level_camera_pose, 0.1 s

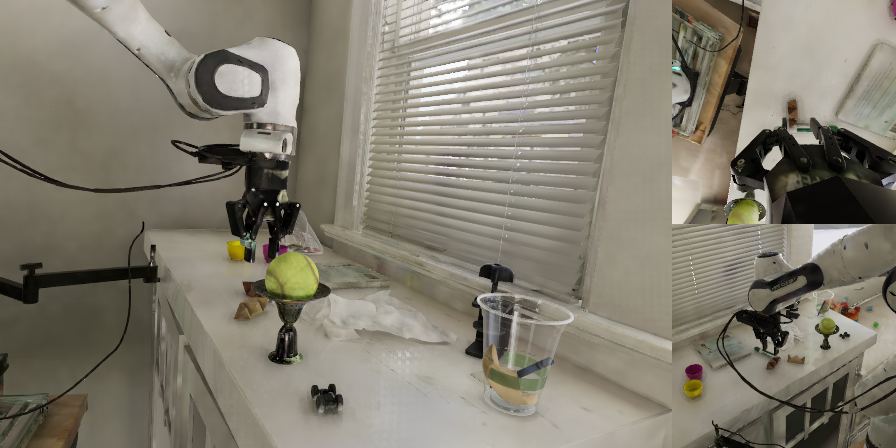R -112 167 762, 0 100 0, 70 0 71, 46. Camera 241, 1 13 99, 100 -9 0
R472542440500600500570500571046

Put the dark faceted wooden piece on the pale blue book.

R471551439500600500575500566046
